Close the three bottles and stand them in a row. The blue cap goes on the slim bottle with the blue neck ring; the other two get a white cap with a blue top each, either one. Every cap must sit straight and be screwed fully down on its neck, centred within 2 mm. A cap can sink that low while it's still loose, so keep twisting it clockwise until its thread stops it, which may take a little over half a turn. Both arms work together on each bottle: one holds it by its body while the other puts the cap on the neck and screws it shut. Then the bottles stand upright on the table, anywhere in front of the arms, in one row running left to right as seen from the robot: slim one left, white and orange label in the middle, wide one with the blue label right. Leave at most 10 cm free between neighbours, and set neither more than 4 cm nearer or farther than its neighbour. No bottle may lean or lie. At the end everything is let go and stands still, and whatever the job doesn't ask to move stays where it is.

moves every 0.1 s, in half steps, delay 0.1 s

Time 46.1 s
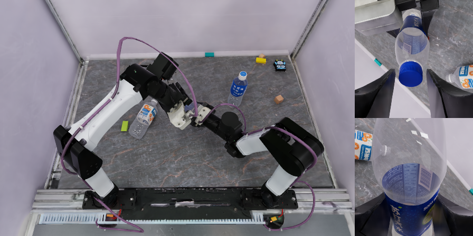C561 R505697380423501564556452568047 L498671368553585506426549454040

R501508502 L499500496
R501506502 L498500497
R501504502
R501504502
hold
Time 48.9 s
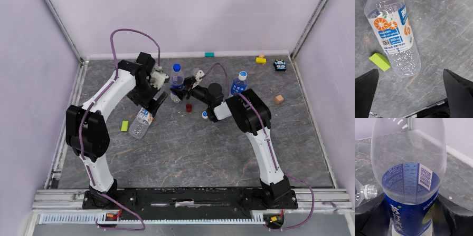C561 R488707417414483548548501588047 L462702379516598514579496439085

R499506498 L462578504490458510500
R500506500 L474556500495476509500
R500506500 L482538504499486508500
R499506498 L486522508502490509500
R500506500 L485518507503492508500
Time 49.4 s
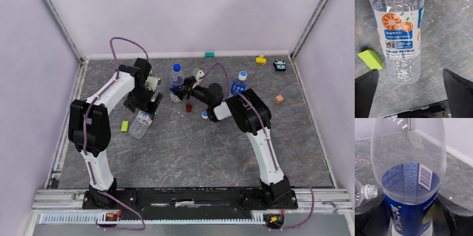C561 R488707417414483548548501588047 L458710379512599511590494456085

R500506500 L484518505502492509500
R500506500 L484518505502494509500
R500506500 L485514504501496507500
R500506500 L488512501499496506500
R500506500 L493508501
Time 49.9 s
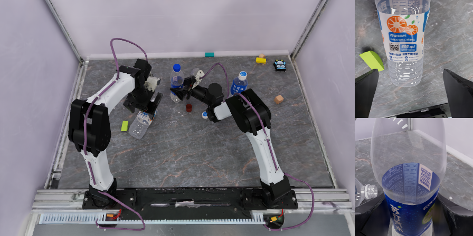C561 R488707417414483548548501588047 L457712380510599512591496458085

R500506500 L497504500
R500506500
R501506502
R500506500
R500506500
R500506500499500498539
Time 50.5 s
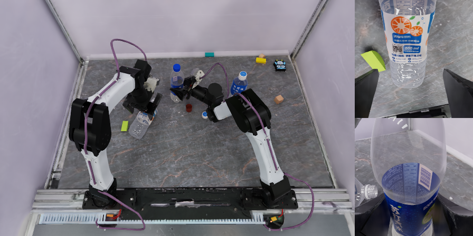C561 R488707417414483548548501588047 L456713380508599512591497459085

R500506500499500498539
R501504502499500498536
R501486502
R501466502509502505500
R500464500512500506500
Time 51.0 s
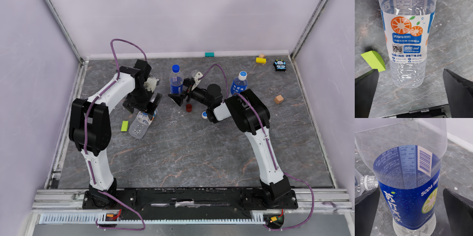C561 R487712417413488547547505588085 L456713380508599512591497459085

R501464502511500507500
R500460497513500507500
R498458494513498507500
R520460480511496504500
R547462469508496504500
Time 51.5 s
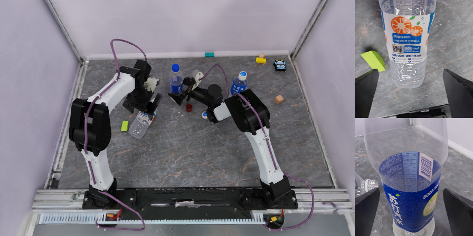C561 R488709416413484547547502588085 L456713380508599512591497459085

R568466454503498500500
R582458456504500499500
R592484459499504486500
R592516459492504473500
R581534444490502452500
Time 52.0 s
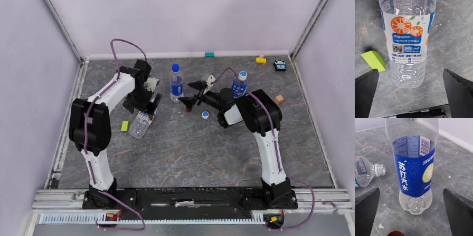C561 R503709408413490548548503588085 L456713380508599512591497459085

R570546433488500436500
R551544429492492425500
R544544433497486418500
R537554446498480416466
R532568450494476411466
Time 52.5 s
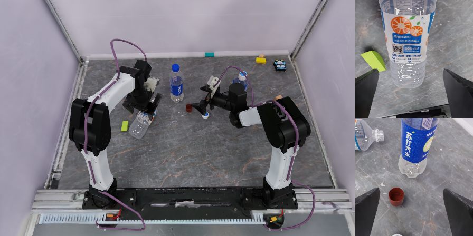C561 R513709399415521548545484588076 L456713380508599512591497459085

R524558463495468410476
R523540472498462410500
R529532469494456411500
R538534460488452410500
R547548446475446410500
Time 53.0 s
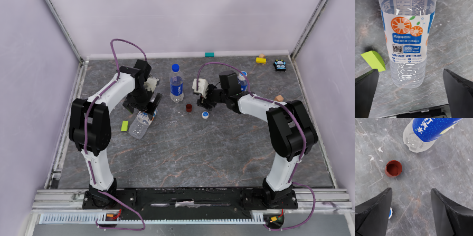C561 R515711399425554536520466592051 L456713380508599512591497459085

R557570433466442407500
R562588421454438409500
R569586413449434413500
R556570426453438427500
R548554437459444441500
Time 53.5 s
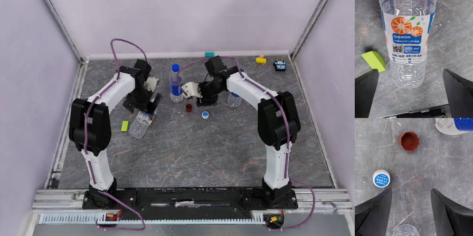C561 R520716397451586510476476594051 L456713380508599512591497459085

R540556441464458457500
R537560440467470467500
R533548444473480475500
R521532456479486483500
R514518466484490490500
